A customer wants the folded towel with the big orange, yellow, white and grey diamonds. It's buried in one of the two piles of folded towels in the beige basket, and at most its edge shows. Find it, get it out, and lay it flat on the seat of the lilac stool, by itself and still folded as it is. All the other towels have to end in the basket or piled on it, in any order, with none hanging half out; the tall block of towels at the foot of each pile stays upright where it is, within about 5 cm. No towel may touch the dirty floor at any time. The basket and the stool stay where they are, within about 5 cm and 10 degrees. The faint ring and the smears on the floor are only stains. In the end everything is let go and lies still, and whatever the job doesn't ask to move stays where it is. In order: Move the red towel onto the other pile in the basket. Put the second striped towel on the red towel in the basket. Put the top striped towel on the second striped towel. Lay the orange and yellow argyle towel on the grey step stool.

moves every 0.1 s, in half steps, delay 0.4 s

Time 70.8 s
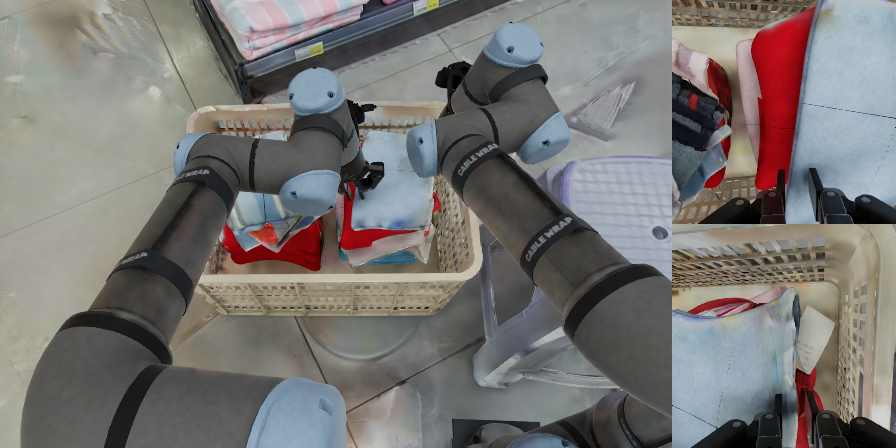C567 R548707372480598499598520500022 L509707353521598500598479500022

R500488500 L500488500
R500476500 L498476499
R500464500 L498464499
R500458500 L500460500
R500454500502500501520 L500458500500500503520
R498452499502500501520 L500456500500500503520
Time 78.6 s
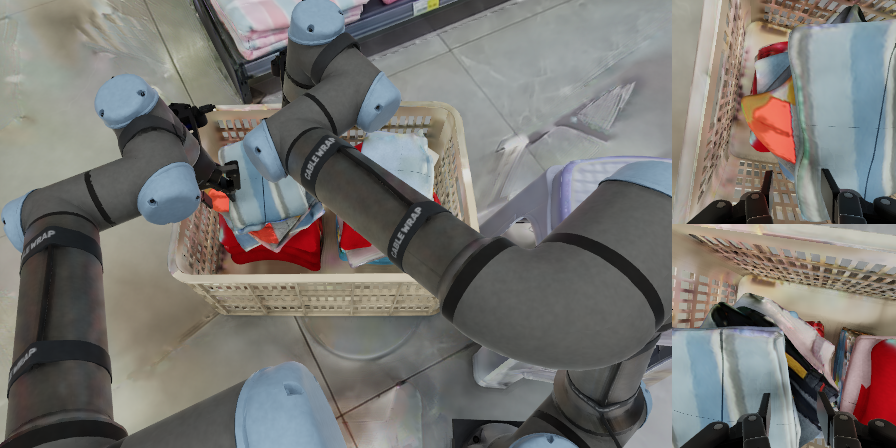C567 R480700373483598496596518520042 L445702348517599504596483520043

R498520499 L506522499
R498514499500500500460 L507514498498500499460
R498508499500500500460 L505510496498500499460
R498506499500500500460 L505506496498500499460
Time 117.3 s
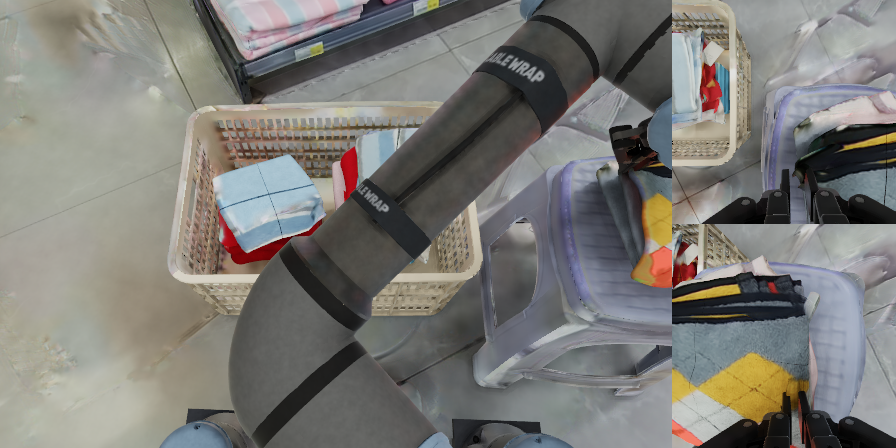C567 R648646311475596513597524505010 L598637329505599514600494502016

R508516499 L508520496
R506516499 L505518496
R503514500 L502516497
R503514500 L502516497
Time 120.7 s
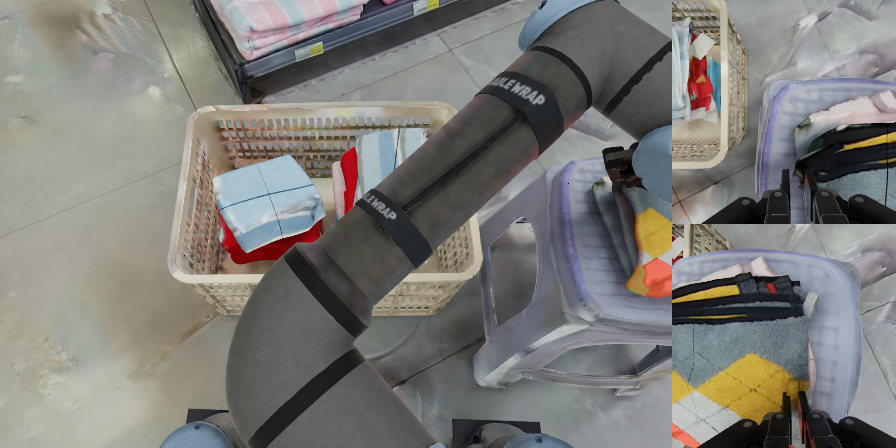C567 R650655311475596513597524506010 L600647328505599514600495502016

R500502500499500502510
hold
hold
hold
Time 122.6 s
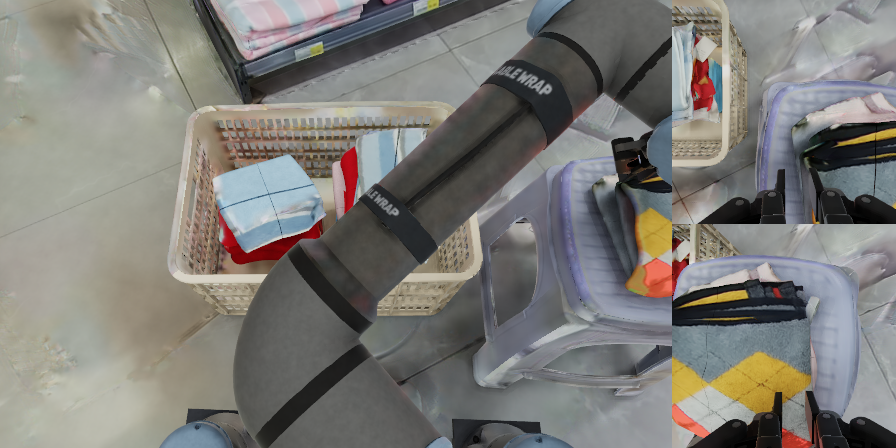C567 R650649311475596513597525506031 L600640328505599514600494502036

R500464500 L500466500
R500462500 L498464499
R500460500 L498462499
R500458500 L498458499
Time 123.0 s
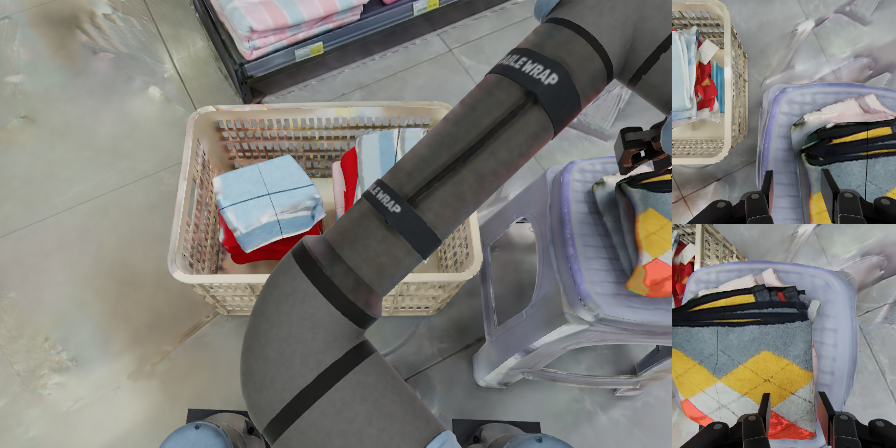C567 R650645311475596513597525506042 L600636328506599514600494502042

R500464500 L498464499
R500476500 L498474499
R500486500 L498486499
R500492500 L500492500
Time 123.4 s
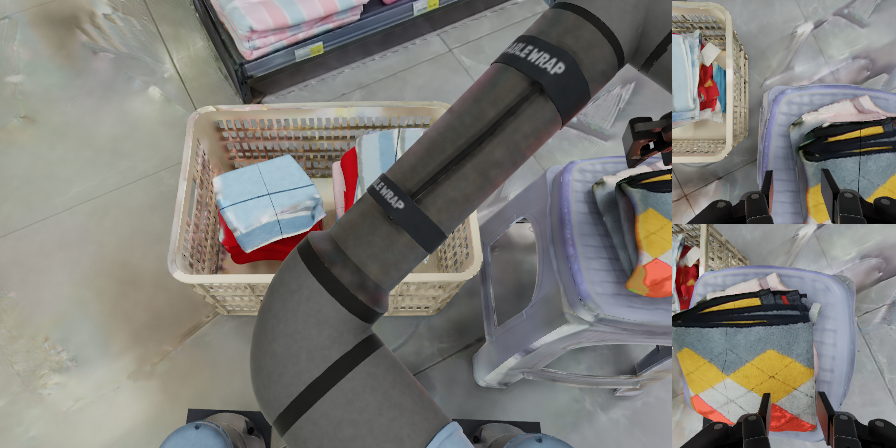C567 R650639311475596513597525506042 L600631328506599514600494502042

hold
hold
hold
hold
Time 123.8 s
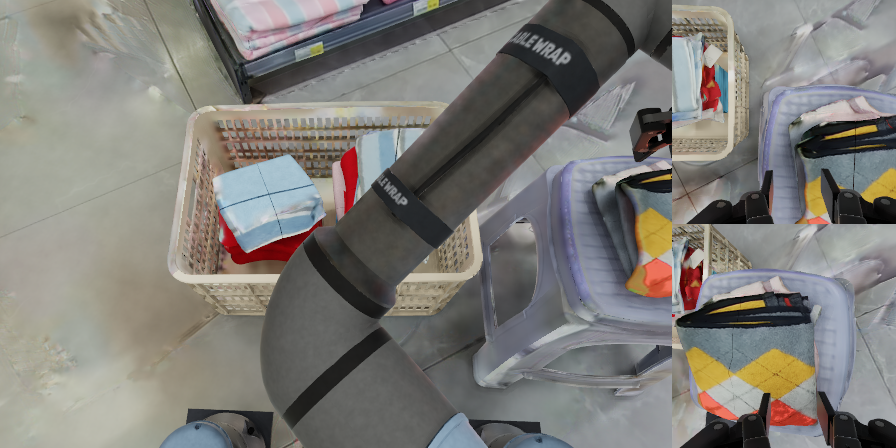C567 R650637311475596513597525506042 L600628328506599514600494502043

hold
hold
hold
hold
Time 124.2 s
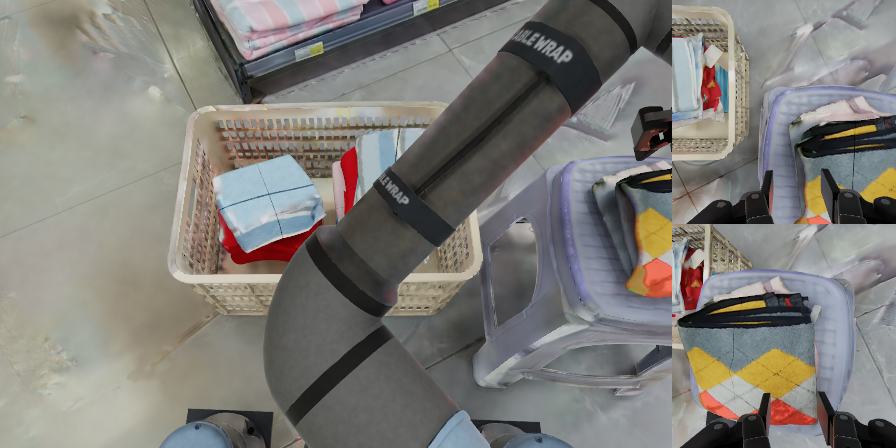C567 R650636311475596513597525506042 L600628328505599514600494502043

hold
hold
hold
hold
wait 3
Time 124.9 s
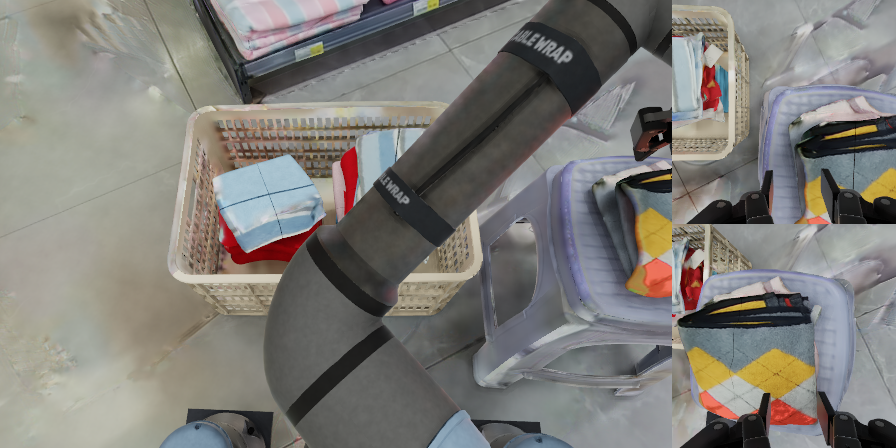C567 R650636311475596513597525506042 L600628328505599514600494502043

hold
hold
hold
hold
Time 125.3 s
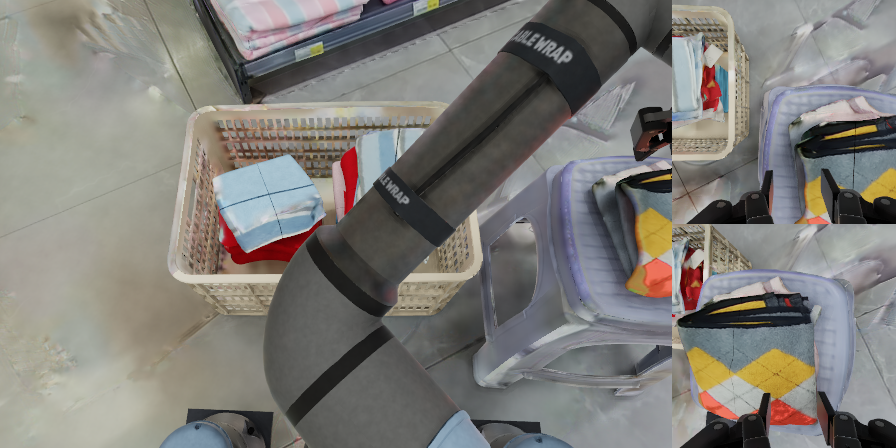C567 R650636311475596513597525506042 L600628328505599514600494502043

done
